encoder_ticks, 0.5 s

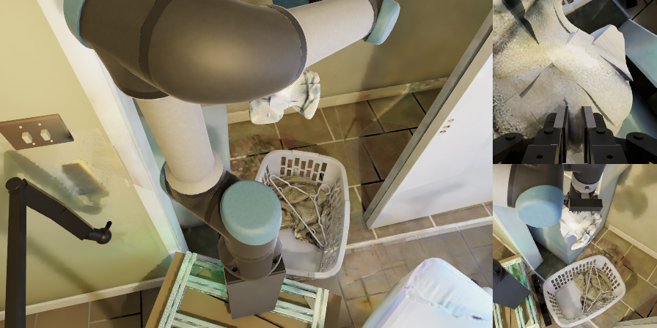R joints -229 -95 116 -103 -78 86, 399 -178 1014, 8 24 -97, -70 71 12, 10. Camera -303 78 1645, 55 -12 -83, -21 -98 0
-560,965,3363,880,1163,3027,10

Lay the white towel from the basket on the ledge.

-365,962,3277,941,1204,3100,0
